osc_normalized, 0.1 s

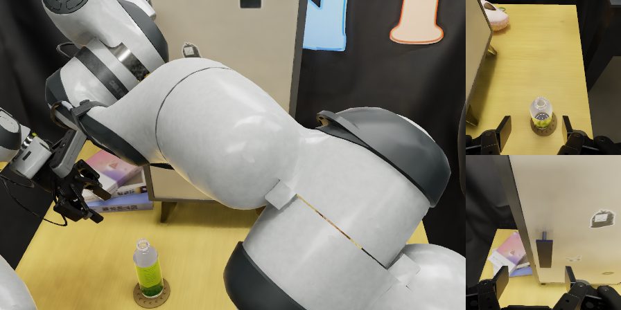R 460 203 605, 69 4 -72, 5 -100 -1, 72. L 334 280 324, 3 -64 -77, -100 -4 0, 65. Camera -333 -71 1080, 75 7 -65, 9 -100 0

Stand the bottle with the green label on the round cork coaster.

[0.000, 0.000, 0.000, 0.000, 0.004, 0.000, -0.61, 0.000, 0.000, 0.000, 0.000, 0.000, 0.000, -0.45]
